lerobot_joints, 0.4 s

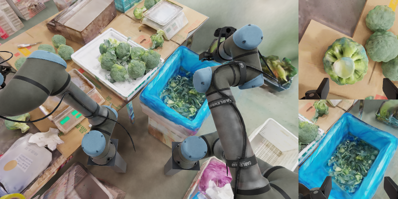R joints -73 -54 -110 -78 83 14, 377 -314 435, 50 0 -87, 1 -100 1, 87. L joints -11 -110 -91 -62 64 -2, 365 832 203, 46 4 -88, 87 -18 45, 87. Camera -195 -26 1051, 48 1 -88, 4 -100 1
{"right_j1.pos": -73.2, "right_j2.pos": -54.4, "right_j3.pos": -110.3, "right_j4.pos": -77.8, "right_j5.pos": 82.7, "right_j6.pos": 14.0, "right_grip.pos": 100, "left_j1.pos": -10.5, "left_j2.pos": -109.9, "left_j3.pos": -91.5, "left_j4.pos": -62.0, "left_j5.pos": 64.2, "left_j6.pos": -2.0, "left_grip.pos": 99}

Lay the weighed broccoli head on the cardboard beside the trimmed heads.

{"right_j1.pos": -73.2, "right_j2.pos": -54.4, "right_j3.pos": -110.3, "right_j4.pos": -77.8, "right_j5.pos": 82.7, "right_j6.pos": 14.0, "right_grip.pos": 100, "left_j1.pos": -10.5, "left_j2.pos": -109.3, "left_j3.pos": -90.6, "left_j4.pos": -63.4, "left_j5.pos": 64.2, "left_j6.pos": -2.0, "left_grip.pos": 100}
